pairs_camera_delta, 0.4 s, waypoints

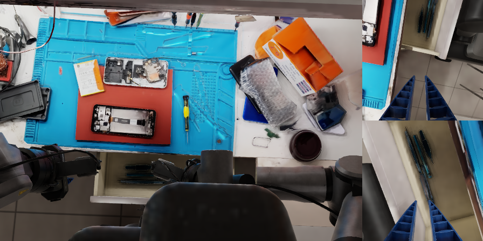R 12 167 1133, -24 16 96, 33 -91 23, 20. L -272 130 1046, 21 14 97, 18 97 -18, 18. Camera 1120, 0 -17 -99

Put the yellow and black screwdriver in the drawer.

R: position x=+2 y=-11 z=-56 rotation rx=-3.6 ry=+0.2 rz=+14.5 grip=+1 | L: position x=+0 y=+0 z=+0 grip=+1
